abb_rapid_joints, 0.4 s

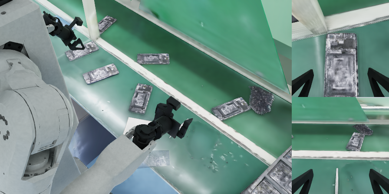R joints 30 -4 -3 126 -4 -25 0, 451 -250 149, 94 0 -34, 0 -100 1, 89. L joints -19 44 5 -105 35 51 9, 488 433 60, 55 -12 -83, -23 -97 -1, 89. Camera -64 -564 997, 45 43 -78, 69 -72 0
T_ROB_R: MoveAbsJ [30.3,-4.4,-2.8,125.7,-4.4,-25.1,0.0], vmax, fine, tool0;
T_ROB_R: g_MoveTo 89.3;
T_ROB_L: MoveAbsJ [-18.8,43.9,5.1,-105.5,34.7,51.1,9.4], vmax, fine, tool0;
T_ROB_L: g_MoveTo 89.4;

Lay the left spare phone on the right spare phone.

T_ROB_R: MoveAbsJ [30.1,-4.4,-2.7,125.8,-4.3,-25.5,-0.1], vmax, fine, tool0;
T_ROB_R: g_MoveTo 89.2;
T_ROB_L: MoveAbsJ [-18.1,46.9,1.3,-103.5,39.7,47.9,6.7], vmax, fine, tool0;
